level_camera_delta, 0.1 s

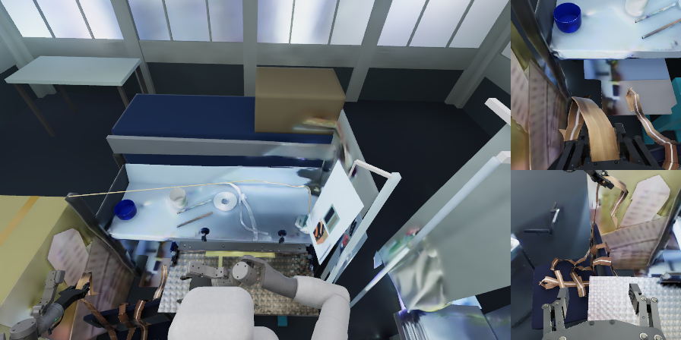R -248 942 303, -90 44 -5, -5 0 100, 71. L -662 1027 343, -2 62 78, 100 0 3, 29. Camera 1140, 1 72 69, 100 -2 0

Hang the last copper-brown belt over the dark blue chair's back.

R500500500500500500501 L494531532497497499471
